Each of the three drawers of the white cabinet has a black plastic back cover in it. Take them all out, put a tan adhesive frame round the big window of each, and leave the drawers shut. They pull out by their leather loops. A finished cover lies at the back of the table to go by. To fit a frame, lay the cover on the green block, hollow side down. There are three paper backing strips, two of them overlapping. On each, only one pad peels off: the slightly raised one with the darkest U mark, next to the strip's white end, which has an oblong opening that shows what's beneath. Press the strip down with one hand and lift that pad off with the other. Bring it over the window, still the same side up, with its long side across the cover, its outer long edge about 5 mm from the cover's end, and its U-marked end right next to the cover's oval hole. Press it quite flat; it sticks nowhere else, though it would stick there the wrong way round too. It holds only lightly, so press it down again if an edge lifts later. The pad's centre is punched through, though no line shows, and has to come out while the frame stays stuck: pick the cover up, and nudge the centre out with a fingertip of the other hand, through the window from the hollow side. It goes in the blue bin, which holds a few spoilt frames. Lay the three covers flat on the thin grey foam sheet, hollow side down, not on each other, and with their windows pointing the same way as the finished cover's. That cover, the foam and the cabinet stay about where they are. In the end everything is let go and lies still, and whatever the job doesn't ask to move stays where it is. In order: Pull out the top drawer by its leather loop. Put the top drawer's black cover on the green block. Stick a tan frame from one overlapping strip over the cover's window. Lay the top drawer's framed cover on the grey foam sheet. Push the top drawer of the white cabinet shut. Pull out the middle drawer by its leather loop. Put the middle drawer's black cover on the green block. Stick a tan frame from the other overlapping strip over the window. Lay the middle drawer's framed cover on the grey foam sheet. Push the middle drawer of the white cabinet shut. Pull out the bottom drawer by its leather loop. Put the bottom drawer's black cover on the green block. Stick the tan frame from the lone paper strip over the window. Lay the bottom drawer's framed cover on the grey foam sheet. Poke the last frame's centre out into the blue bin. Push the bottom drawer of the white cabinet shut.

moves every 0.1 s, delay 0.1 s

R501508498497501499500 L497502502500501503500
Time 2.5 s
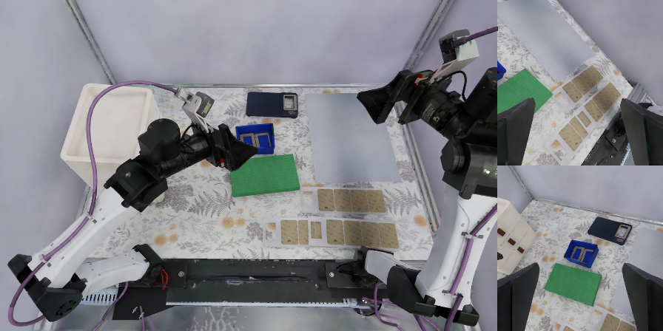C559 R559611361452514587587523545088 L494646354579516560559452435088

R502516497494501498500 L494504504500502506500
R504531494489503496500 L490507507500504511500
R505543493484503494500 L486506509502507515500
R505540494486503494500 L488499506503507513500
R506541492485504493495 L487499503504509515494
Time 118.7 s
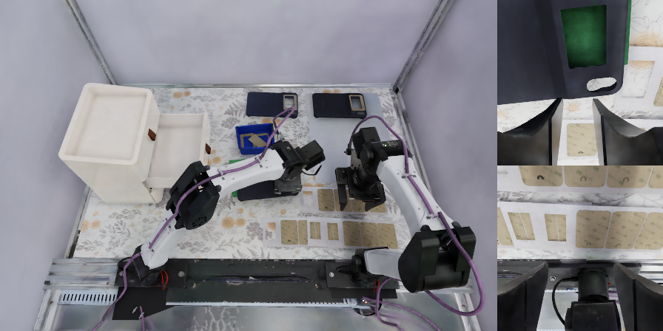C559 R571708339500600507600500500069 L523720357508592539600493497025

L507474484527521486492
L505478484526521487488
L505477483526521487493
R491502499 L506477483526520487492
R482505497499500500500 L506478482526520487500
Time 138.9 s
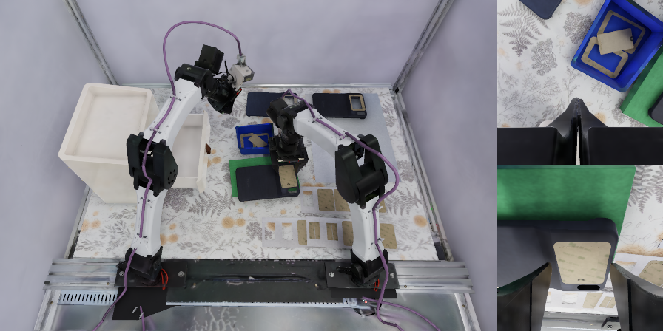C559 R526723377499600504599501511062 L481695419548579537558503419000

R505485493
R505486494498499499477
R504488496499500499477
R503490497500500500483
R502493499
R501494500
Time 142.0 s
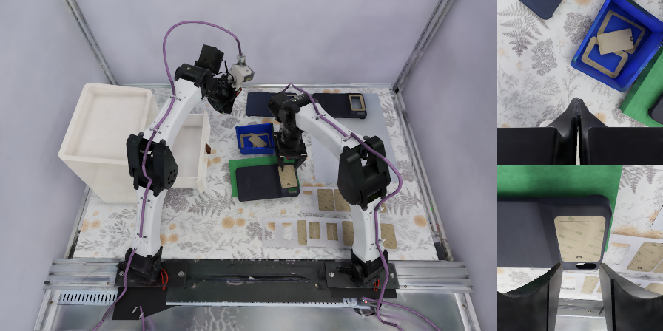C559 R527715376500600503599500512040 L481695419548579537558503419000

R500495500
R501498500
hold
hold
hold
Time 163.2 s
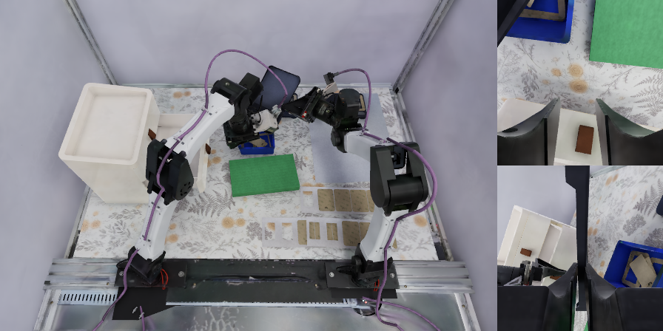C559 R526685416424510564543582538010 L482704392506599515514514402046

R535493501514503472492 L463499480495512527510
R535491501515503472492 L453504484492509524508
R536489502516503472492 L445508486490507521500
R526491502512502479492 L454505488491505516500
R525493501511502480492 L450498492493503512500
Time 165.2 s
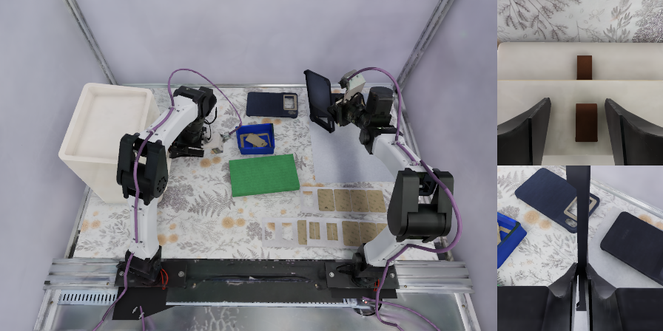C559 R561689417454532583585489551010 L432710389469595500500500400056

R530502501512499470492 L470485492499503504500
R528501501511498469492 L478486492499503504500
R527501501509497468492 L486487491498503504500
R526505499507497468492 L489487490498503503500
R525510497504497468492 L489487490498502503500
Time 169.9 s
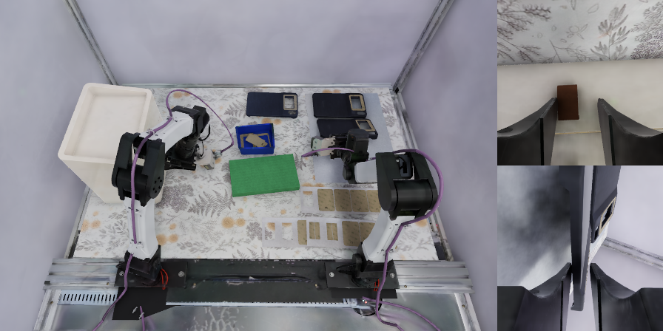C559 R582724413498548588499412548022 L424726384463593497499496400041

R499517494493500500493 L504503509504501496500
R499519493491500500495 L505501509503502496500
R499521492490500500500 L505501508503502497500
R499521492489500500500 L504501507502502497500
R499517494491500500506 L504501506502501497460
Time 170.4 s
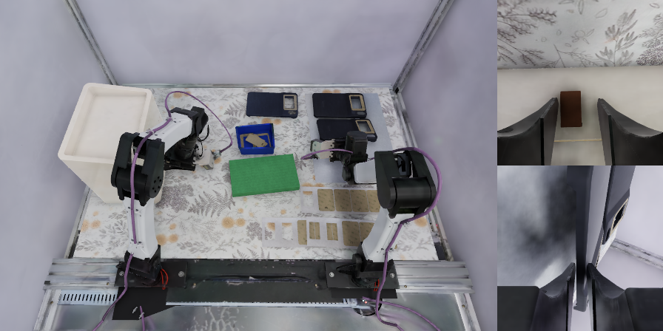C559 R582726412498551586499414551015 L424726385464593498499498400041

R499513496493500500506 L504501504501501497460
R499510498494500500508 L514500502501500496474
R499508499495500500500 L525499500500500495481
R499507499496500500506 L539498500500500492481
R499506500496500500500 L551497500500499490481
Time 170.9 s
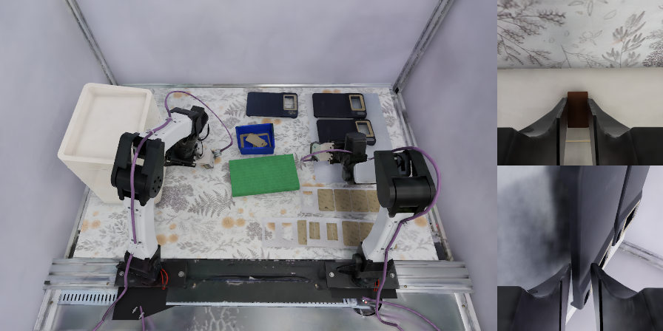C559 R582729411498555584499416555024 L425726386464593500498499400021

R499505500 L550497499500499490490
R499502495 L552497499500499490490
R499499489 L552496499500499491490
R499498487 L546496499500499492490
R500495482 L550496499500499491490
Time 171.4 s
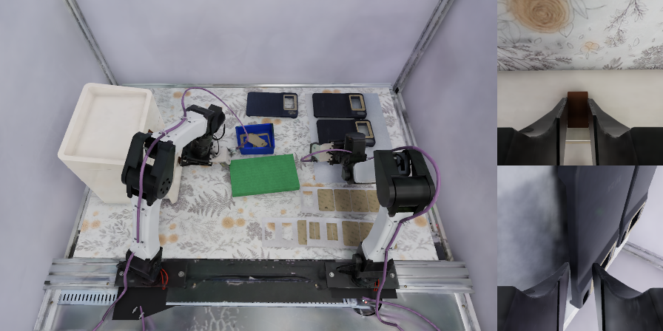C559 R582731410498557582499418557026 L443726386473596500498500400021

R500493478 L551496498500499490490
R500492479498500501500 L546496499499499492490
R500492478 L549495498499499491490
R500492477 L551495498499499491490
R500497477497500500500 L542495498500499492490
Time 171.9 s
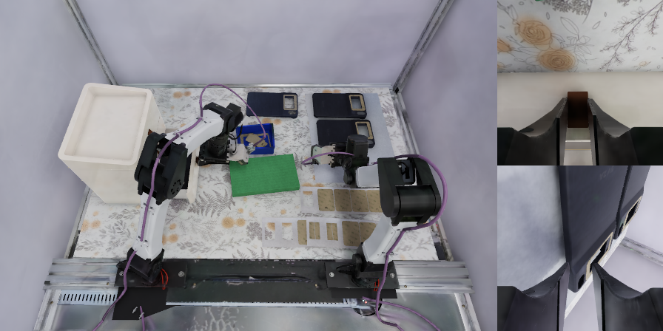C559 R582727406498556583498417556026 L456726387479598500498500400021

R500489476496500501500 L531495497500500494490
R500484477496500501500 L518496497499500495490
R500480476496500501500 L511496497499500497490
R500488480497500501500 L511496497499500497490
R500497480495500501500 L511496497499500497490
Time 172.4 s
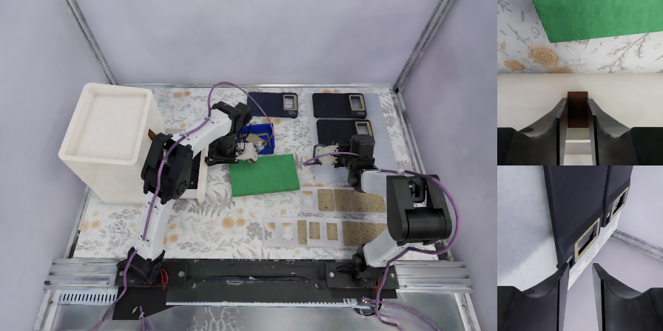C559 R582717401498554584498416554026 L462726387483599500498500400021

R500504480493500501500 L511496497499500497490
R500504479493500501500 L509496497
R500498481495500501500 L506496497
R500498483496500501500 L501497497
R500501484495500501500 L499497498
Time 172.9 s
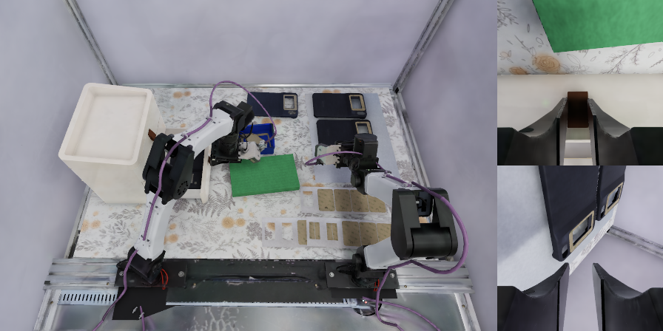C559 R582713398498555583498417555026 L465726387486599500498500400021

R500502485495500501500 L498497498
R500501486496500501500 L498497498
R500500488497500501500 L498497498
R500501490 L497497498
R499504492497500501500 L497497498
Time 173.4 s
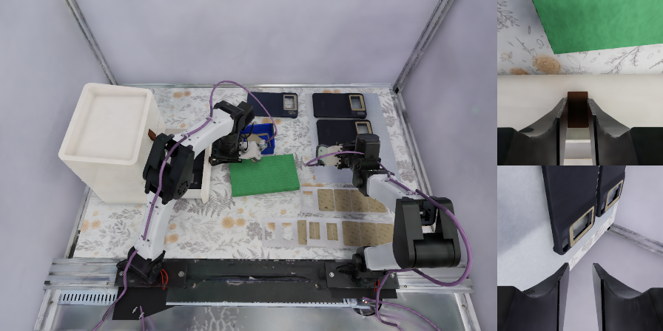C559 R582711395498556583498417556026 L466726387487599500499500400021

R500505492497500501500 L497497498
R499505493 L497497498
R500503494 L497498498
R500503495 L497498498
R500504496 L498498498
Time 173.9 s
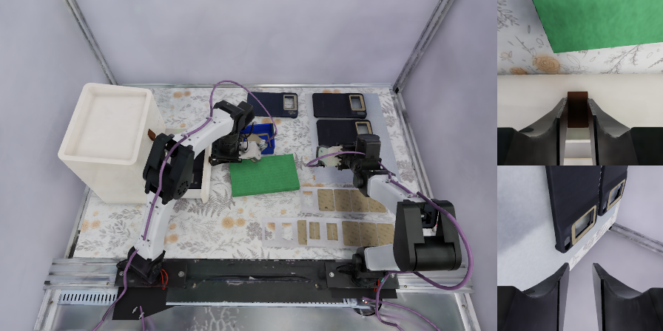C559 R582711394498558582498418558026 L466725387487599500499500400021

R500505497 L498499498
R500503499 L498499499
L498499499
L498499499
L498499499
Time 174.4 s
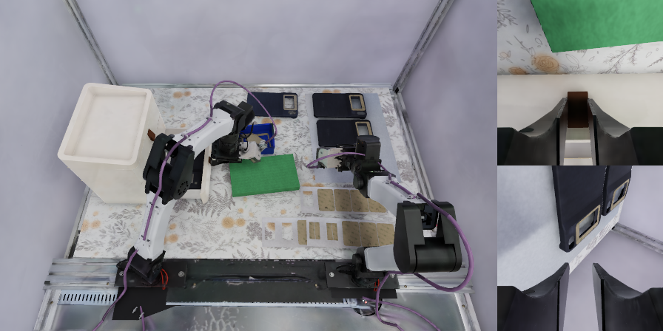C559 R583712393498559581499419559026 L466725386486599500498499400021

hold
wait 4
L499499499500500500514
L499499500500500500512
L499499500500500500511
L503500506503499498500
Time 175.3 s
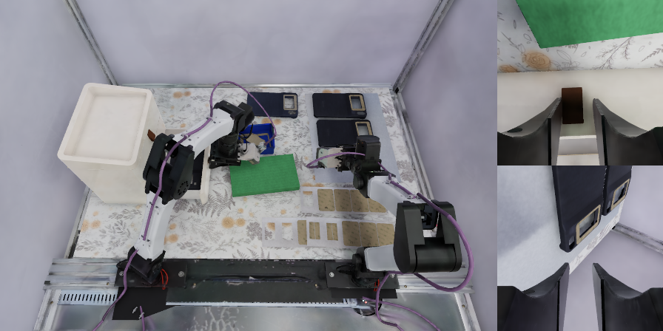C559 R583712393498559581499419559026 L464725384484599497498496400032

L504501507504499498500
L505501507504499498500
L505493506504499495500
L506485505503499493500
L506470504503499489500
L508458502502500485500
L501451496500500480500
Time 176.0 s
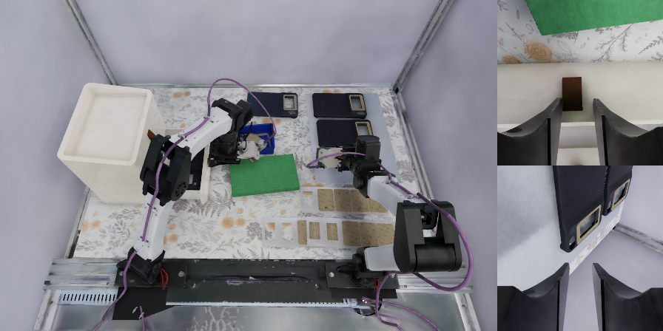C559 R583713393498559581499419559026 L465720384487599498498498400032

L492448489499500477500
L480469480496500481500
L473491474494501485500
L473513471491502490500
L476523475491502491500
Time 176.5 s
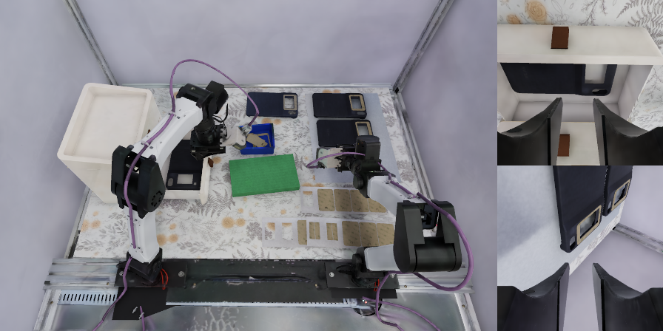C559 R582713393498559581499419559026 L455704376506600497500497400032

L480521483494502491500
L484517489498502490500
L488512494500502490500
L496510500501502491500
L498511501501502492500
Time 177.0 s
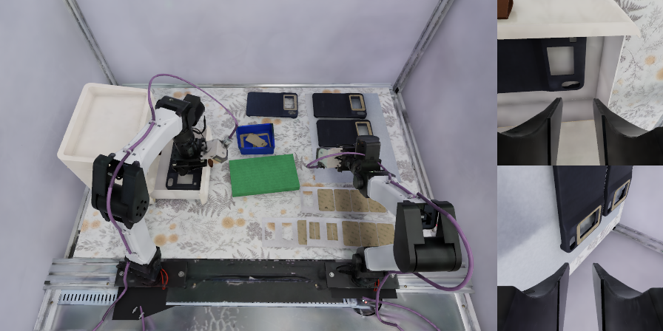C559 R582713393498559581499419559026 L445707368511599490500490400032

L499512501500502493500
L498512500500501494500
L498510501500501494500
L499510502500501494500
L499510501500501494500
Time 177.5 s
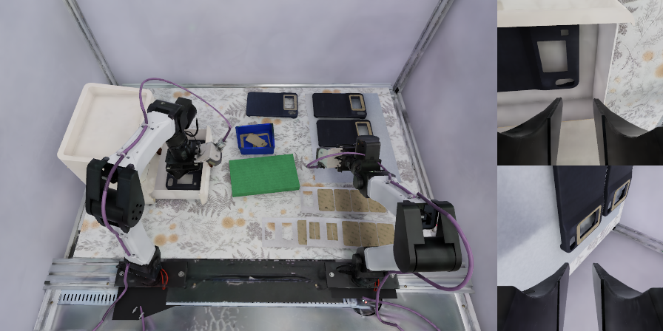C559 R582713393498559581499419559026 L442708366513599489499489401032

L499511501500501494500
L500510501500500494500
L502509503500500494500
L504509505501500495500
L505509505501500495500
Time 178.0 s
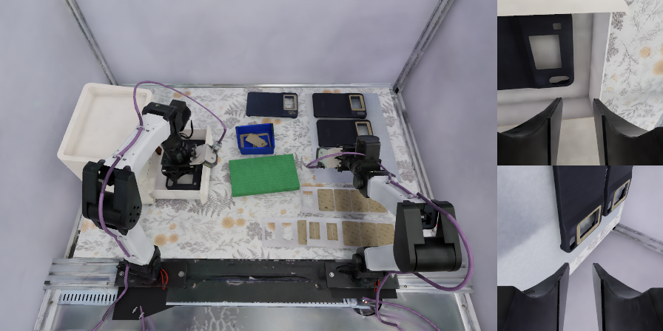C559 R582713393498559581499419559026 L440709364514598488499488401032

L506509505501500495500
L506508506501500495500
L506508506501500495500
L505507505500500496500
L503506504
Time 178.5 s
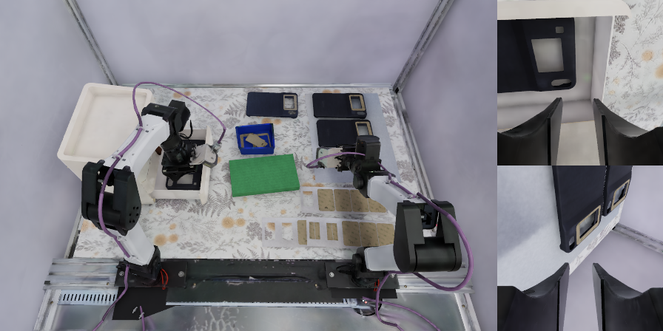C559 R582712393498559581499419559026 L441710365517598490499490401032

L502505502
L501504501
L500504500
L500504499
L499503499
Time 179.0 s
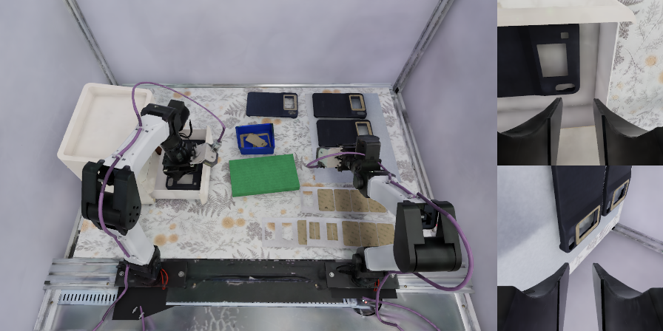C559 R582712394498559581499419559026 L442711366519598490498490401032

hold
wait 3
L500507499501500499500
L500514499503500498500
L500523499504500497500
L502523502507500496500
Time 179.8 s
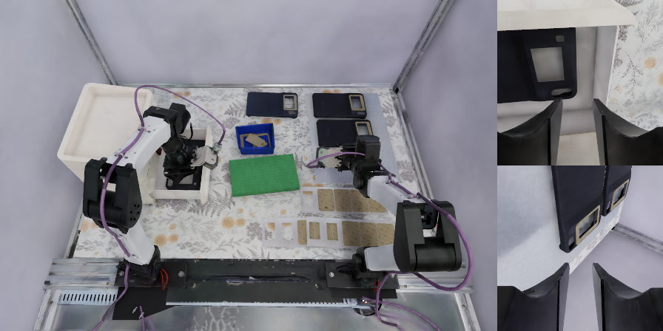C559 R582712394498559581499419559026 L441715364519597487498487401032

L503517507509500495500
L505510510511501495500
L505505512510501495500
L505503511509501496500
L504502509508500497500
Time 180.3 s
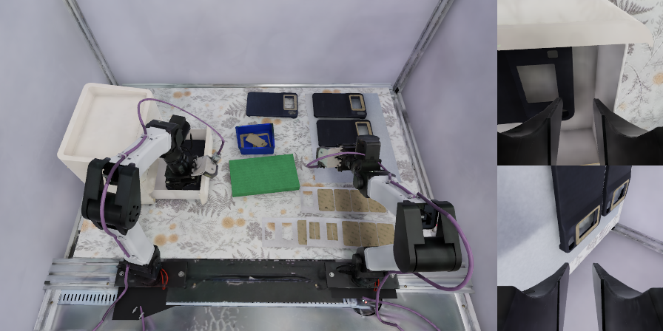C559 R582712394498559581499419559026 L441724364521597490498490401032

L503503507506500497500
L503503506506500498500
L503502506505500498500
L503501506505500498500
L503499505504500498500
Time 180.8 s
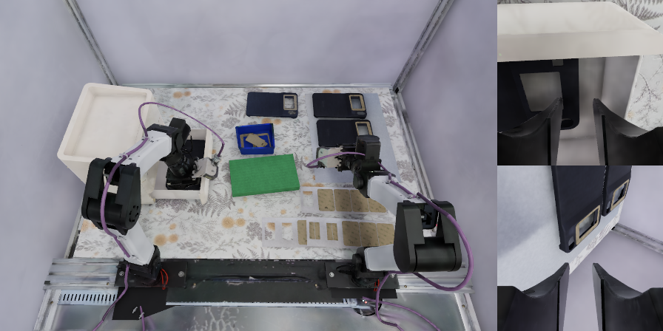C559 R582712394498559581499419559026 L441727364522597492498493400032

L503497504504500498500
L502497503503500498500
L502497503503500498500
L502496503503500498500
L502496502503500499500
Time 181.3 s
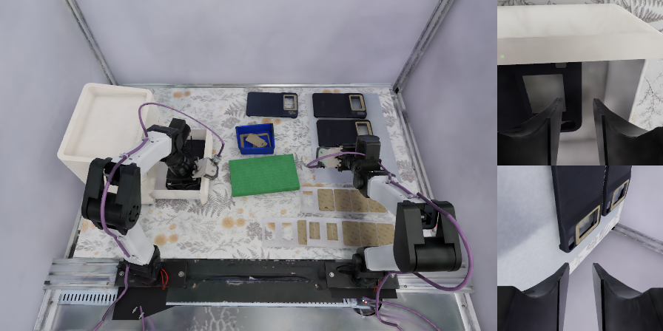C559 R582712394498559581499419559026 L441727365523597493498494400032

L501496502
L501496502
L501497501
hold
hold
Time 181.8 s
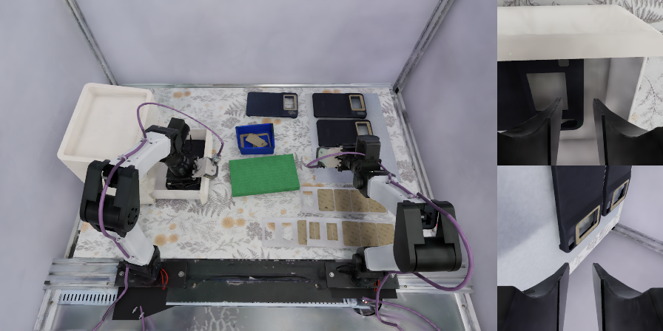C559 R582712394498559581499419559026 L442726365524597495498496400032

hold
L500504500
L501508500
L500511500
L501509500
L501510501
L501511502
L500513501
